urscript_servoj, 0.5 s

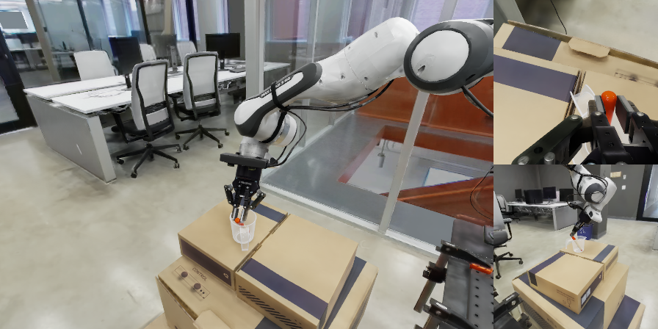R joints -11 62 11 -70 27 115 54, 690 86 119, -18 59 -79, 96 28 -1, 16. Camera 291 544 613, 55 -69 -47, -79 -62 -2
servoj([-0.1972, 1.0828, 0.1898, -1.2291, 0.4694, 1.9992, 0.9481])
rq_move(207)

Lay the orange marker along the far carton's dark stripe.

servoj([-0.2027, 0.9639, 0.1977, -1.2972, 0.4727, 1.9610, 0.9793])
rq_move(255)
